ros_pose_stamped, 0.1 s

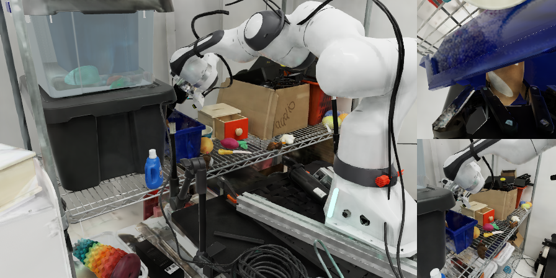R 860 103 111, 35 51 -78, -84 54 -3, 50. Camera -428 650 569, 80 -48 -37, -52 -85 -1
pose: {position: {x: 0.8605, y: 0.1035, z: 0.1108}, orientation: {x: -0.457, y: 0.826, z: 0.147, w: 0.295}}
gripper: {position: 0.0496}

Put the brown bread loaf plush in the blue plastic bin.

pose: {position: {x: 0.8659, y: 0.1023, z: 0.1055}, orientation: {x: -0.463, y: 0.820, z: 0.149, w: 0.300}}
gripper: {position: 0.0097}
